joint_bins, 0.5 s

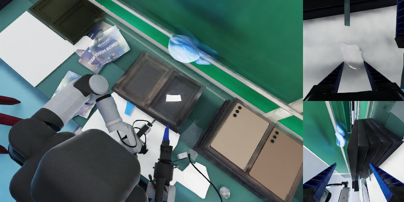R joints 21 -19 26 -102 11 -26 15, 326 -71 133, 90 43 0, 0 0 -100, 103. L joints -70 24 -98 -119 38 85 -27, 201 10 24, 27 -2 -96, -8 -100 0, 67. Camera 165 -98 1068, 24 17 -96, 59 -81 0

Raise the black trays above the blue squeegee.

128 128 128 128 128 128 128 255 114 181 157 77 151 147 127 193
